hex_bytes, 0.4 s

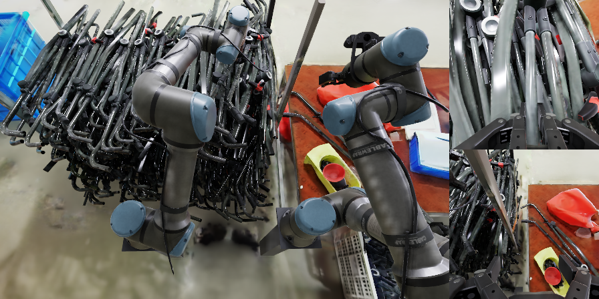R 369 614 559, 1 87 49, 100 -1 0, 88. L 49 862 911, -2 96 28, 94 11 -33, 20. Camera 1240, 1 89 46, 100 -1 0

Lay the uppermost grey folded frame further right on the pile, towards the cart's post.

80080080080080080000090995678B7D3878727FFF
